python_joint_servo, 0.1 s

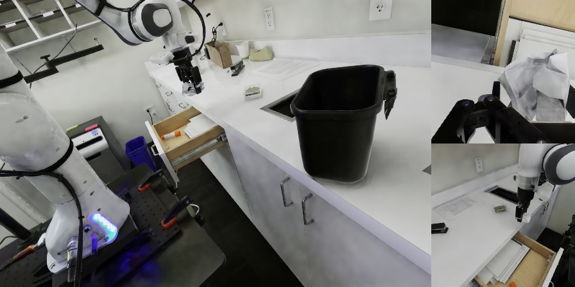R joints 8 4 12 -131 1 136 20, 493 178 98, 0 2 -100, 2 100 2, 69. Camera 117 -573 337, 39 76 -52, 76 -59 -29
arm.servo_j([0.135, 0.075, 0.204, -2.294, 0.011, 2.380, 0.344])
arm.gripper.move(0.069)

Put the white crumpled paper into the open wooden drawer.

arm.servo_j([0.176, 0.085, 0.228, -2.293, -0.023, 2.376, 0.468])
arm.gripper.move(0.029)
